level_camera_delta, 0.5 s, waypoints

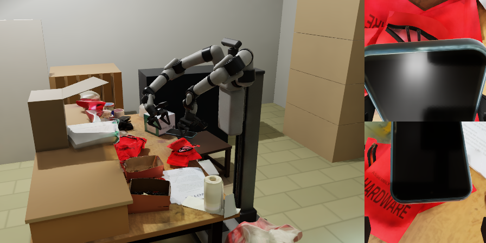R -103 683 1803, 62 69 -37, -50 -1 -86, 89. L 24 700 1730, -17 98 11, -52 0 -85, 83. Camera 880, 0 34 94, 100 0 0

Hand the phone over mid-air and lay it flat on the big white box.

R535520475499493498501 L500500500500500500460
